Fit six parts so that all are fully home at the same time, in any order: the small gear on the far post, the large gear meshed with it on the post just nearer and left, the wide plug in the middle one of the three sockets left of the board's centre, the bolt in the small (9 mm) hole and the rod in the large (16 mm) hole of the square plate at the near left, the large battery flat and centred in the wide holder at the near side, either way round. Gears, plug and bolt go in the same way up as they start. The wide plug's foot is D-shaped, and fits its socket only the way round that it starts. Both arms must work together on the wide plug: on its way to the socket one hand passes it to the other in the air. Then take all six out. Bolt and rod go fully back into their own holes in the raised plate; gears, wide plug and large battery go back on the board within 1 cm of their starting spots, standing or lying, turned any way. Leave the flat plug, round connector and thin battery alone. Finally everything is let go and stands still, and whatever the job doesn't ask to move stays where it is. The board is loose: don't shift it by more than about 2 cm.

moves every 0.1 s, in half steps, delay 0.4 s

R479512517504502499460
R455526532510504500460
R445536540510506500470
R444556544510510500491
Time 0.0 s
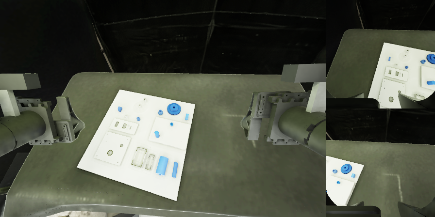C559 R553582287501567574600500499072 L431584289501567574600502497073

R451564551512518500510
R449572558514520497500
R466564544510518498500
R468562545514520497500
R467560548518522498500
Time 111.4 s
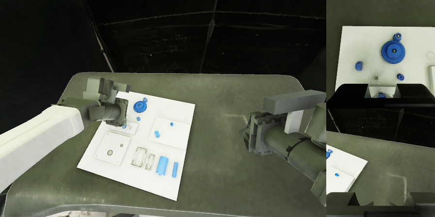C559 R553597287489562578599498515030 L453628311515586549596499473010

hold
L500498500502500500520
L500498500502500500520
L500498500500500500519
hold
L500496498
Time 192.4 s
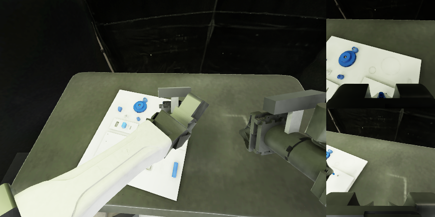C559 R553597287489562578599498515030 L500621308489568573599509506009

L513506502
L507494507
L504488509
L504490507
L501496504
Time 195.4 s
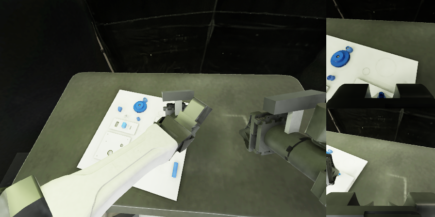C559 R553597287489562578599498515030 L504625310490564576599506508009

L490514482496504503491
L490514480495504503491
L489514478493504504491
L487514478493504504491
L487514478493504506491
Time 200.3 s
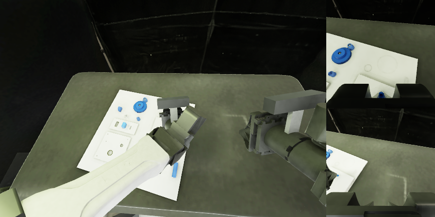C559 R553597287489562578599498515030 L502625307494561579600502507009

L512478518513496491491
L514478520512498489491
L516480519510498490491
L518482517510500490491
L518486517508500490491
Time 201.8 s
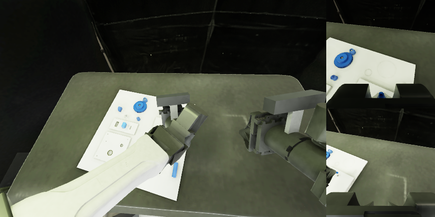C559 R553597287489562578599498515030 L502621308493558581600500508009

L500504498
L498504498
L498504498
L496504499484500503491
L492506502471498506491
L491514498457498509491
L487546484442500516491
L465586470437500521491
L455604458436500525491
L454598454447498521491
L465578460460498516491
L473562469471498510491
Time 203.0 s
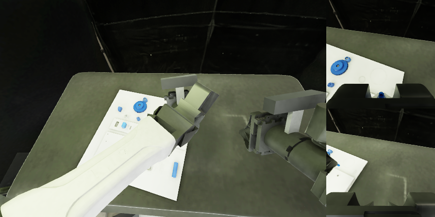C559 R553597287489562578599498515030 L508611313496562578600497508009

L479552478477498507491
L482550483481498506491
L483548487481498506491
L483544489485498505491
L486532493489498504491
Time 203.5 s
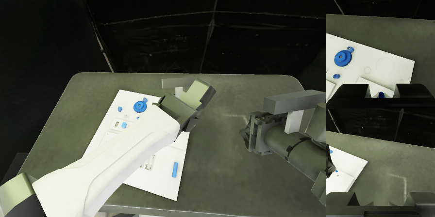C559 R553597287489562578599498515030 L504617310490574566599507508009

L493514495
hold
hold
hold
hold
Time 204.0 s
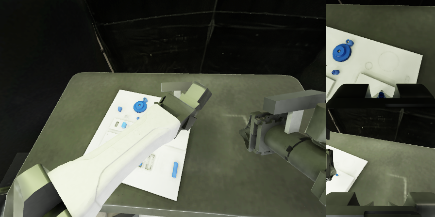C559 R553597287489562578599498515030 L502623308487579560599510508009

L500502500
L500504502
L500508502
L500510502
L500510502
L500514502
L500514502
L500516502
L500518502
L500518502
L503518504
L503516505
L504516507
L506516507
L506516507505500497491
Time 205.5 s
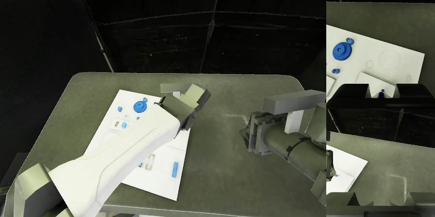C559 R553597287489562578599498515030 L502624307487580559599510508009

L506514509507500494491
L507512507513502491491
L508510500516502489491
L503500495518502488491
L504488497521502485491
L502484500516502491491
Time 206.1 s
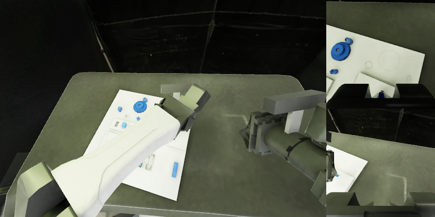C559 R553597287489562578599498515030 L502626308488579560599509508009

L502484502511500494491
L500484502508500498491
L500484502508500498491
L500484502508500498491
L500484500506500499491
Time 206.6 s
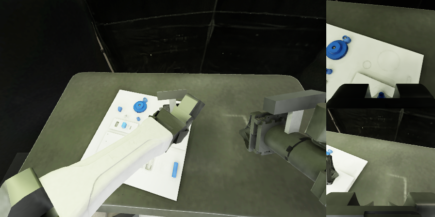C559 R553597287489562578599498515030 L502628308493575566600502509009

L500484500
L500486500
L500486500
L500486500
L500486502
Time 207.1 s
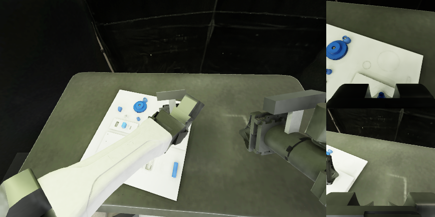C559 R553597287489562578599498515030 L502628308493574567600501509009

L500486502
L500488502
L500490502
L500494502
hold
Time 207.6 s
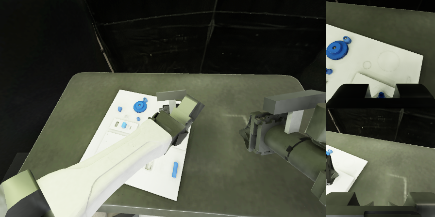C559 R553597287489562578599498515030 L502628308493574567600501509009

hold
L500502500
L500508500
L500508500
L500508500
L500508500
L500508500
L500508500
L500508500
L500508500
L500506502
L500504502
L500504500
L500504500
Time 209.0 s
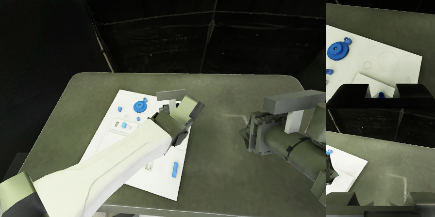C559 R553597287489562578599498515030 L502627308493573568600501509009

hold
hold
hold
L500502500500502500519
L500502500500502500519
L500502500500500500518
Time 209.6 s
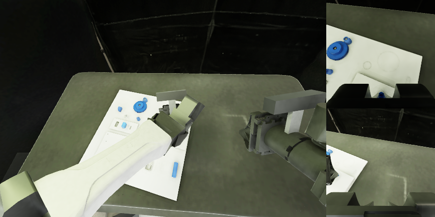C559 R553597287489562578599498515030 L502628308493573568600501509009

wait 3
L500470500
L500440500
L500428500
L500422500
L483414485500500500519
L466410472496500503519
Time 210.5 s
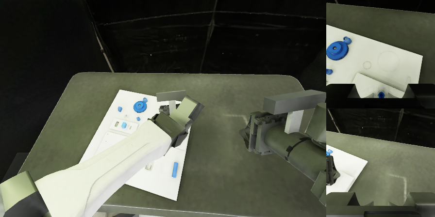C559 R553597287489562578599498515030 L502628307493573568600501509028

L445424452499506504510
L436440438503512504500
L435466434503516504500
L440490439504520501500
L451502449510524498500
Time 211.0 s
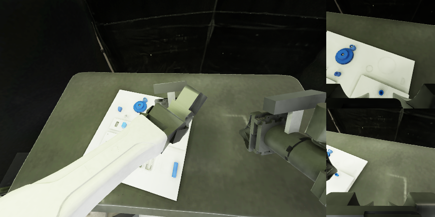C559 R553597287489562578599498515030 L502617308495572570600499509050

L456508454509526496500
L457504460513528493500
L462500463516532491500
L464502464516530491500
L468512464517530492500
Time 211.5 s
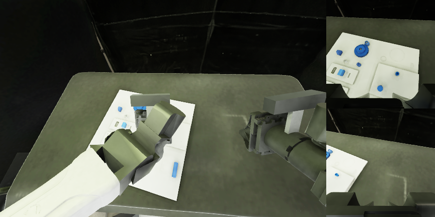C559 R553597287489562578599498515030 L487610292499569572600502498048

L470520465517530492500
L472528465513528493500
L483536479509522494500
L501534496507518494500
L509534502507514494500
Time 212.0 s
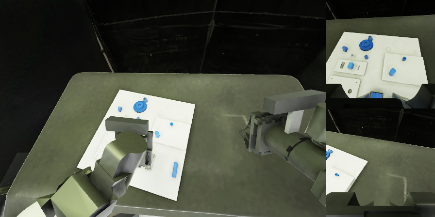C559 R553597287489562578599498515030 L476613281512563577599501483048

L509532502505512495500
L507530503503508495500
L505526505501506496500
L507526505
L505530505
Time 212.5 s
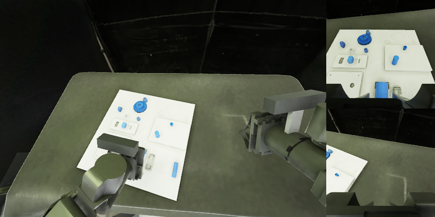C559 R553597287489562578599498515030 L471620276520559578597501474048

L504534501494504501500
L502536500494504501500
L502532498494504501500
L502528498494502501500
L502524498494502501500
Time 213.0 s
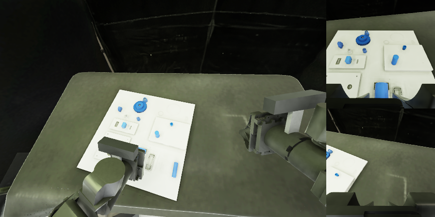C559 R553597287489562578599498515030 L471623277523556580596500472048

L502520498494502501500
L501522496494504501500
L501522496492504502500
L501522496492504502500
L499520496492502502500
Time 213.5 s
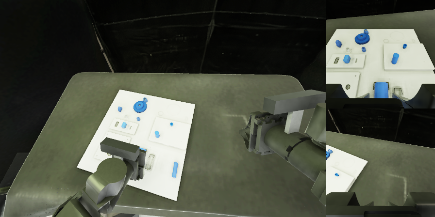C559 R553597287489562578599498515030 L472625277523556580596500472048

L499512496
L500506498
hold
hold
hold
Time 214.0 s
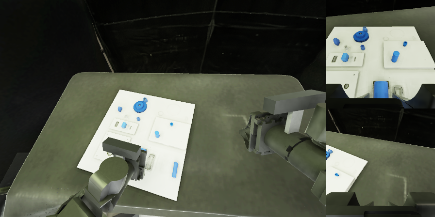C559 R553597287489562578599498515030 L472627277524557578596500471048

hold
hold
L498500498500500500460
L498500498500500500460
L498500498500500500466
L500500498500500500474
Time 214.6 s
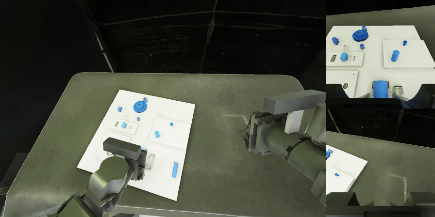C559 R553597287489562578599498515030 L472627277524558578596500471048

L500500498500500500474
L500500498500500500474
L500472498
L500444498
L500434498
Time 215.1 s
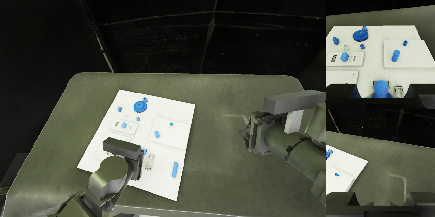C559 R553597287489562578599498515030 L472627277524558578596500471027

L502432502
L525440491
L545442481498502500490
L570454473
L582464471
L565480478502494500490
L554504483500490500490
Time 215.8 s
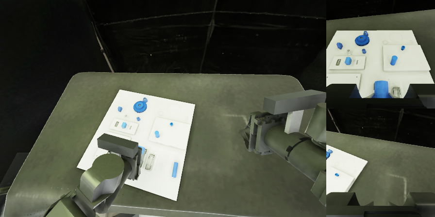C559 R553597287489562578599498515030 L472621276524558578596500471027

L545512489502488500490
L547510492504490499490
L545496501507490494490
L537490511509490492490
L531486520512490489490
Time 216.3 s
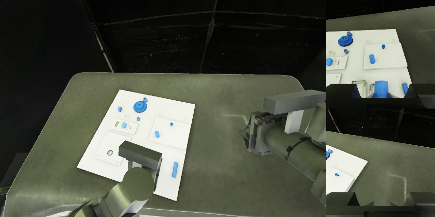C559 R553597287489562578599498515030 L486619269528560575594500465027

L529486523512492487490
L527488521512494487490
L524492516510496490490
L519498512509496492490
L514506507507496494490
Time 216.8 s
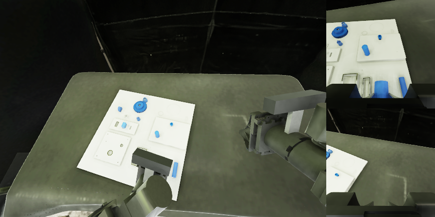C559 R553597287489562578599498515030 L489626266524563574594502467027

L511510506507496494490
L511504506507496494490
L511500506505496497490
L509498504504496497490
L507500503
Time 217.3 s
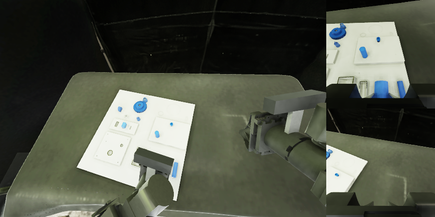C559 R553597287489562578599498515030 L491627267526561575595500467027

L509500502
L509500502
L506500501
L504500499
L504500499
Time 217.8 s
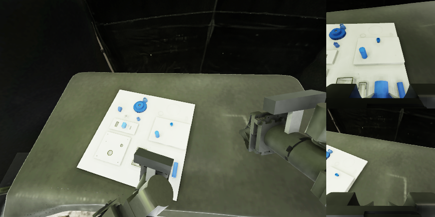C559 R553597287489562578599498515030 L492627268526559576595499468027

hold
hold
hold
hold
hold
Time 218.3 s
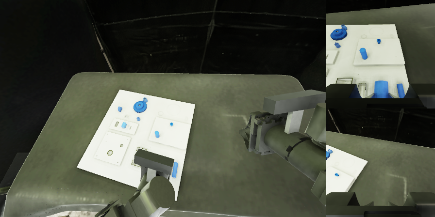C559 R553597287489562578599498515030 L492627268525558578595499470027

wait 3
L504498499500502500522
L504500499500502500522
L502500500500502500521
L500494502
L501490504
L499490504
L499490504
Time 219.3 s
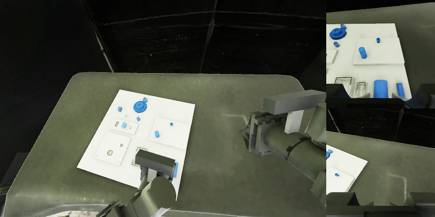C559 R553597287489562578599498515030 L492628268525559577595500469048

L499468504
L498446502
L498440502
L499444504
L480450522
L464450542495496507500
L454452565495496507500
L453456577497498507500
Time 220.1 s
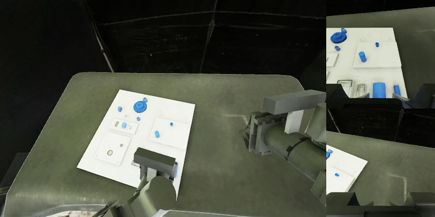C559 R553597287489562578599498515030 L494622269527557578595498469048

L457472568498502509500
L460490565494506509500
L463502569492506512500
L463510569490506512500
L463512571490506510500
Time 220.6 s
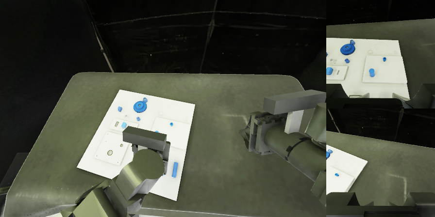C559 R553597287489562578599498515030 L489612280525556579596496473048

L463512571492506510500
L465510570491506508500
L463514571491506508500
L464516573491506508500
L463518571491506508500
